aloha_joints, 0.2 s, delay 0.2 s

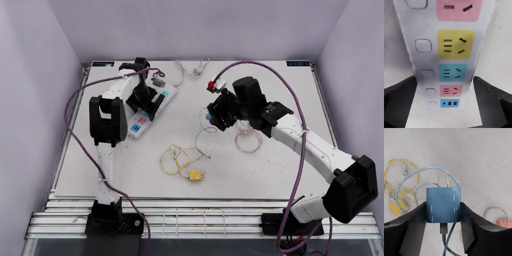R joints 34 81 69 -26 -15 -12, 311 -46 225, 48 65 -59, 81 -59 1, 43. L joints -8 138 119 -67 4 22, 451 246 38, 7 -8 -99, -50 -86 3, 82. Camera -179 11 962, 52 3 -86, 1 -100 -3
[-0.131, 2.404, 2.082, -1.168, 0.065, 0.386, 0.99, 0.599, 1.422, 1.208, -0.447, -0.266, -0.204, 0.52]

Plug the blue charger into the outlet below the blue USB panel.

[-0.149, 2.479, 2.160, -1.262, 0.026, 0.409, 1.00, 0.599, 1.422, 1.210, -0.447, -0.266, -0.204, 0.00]
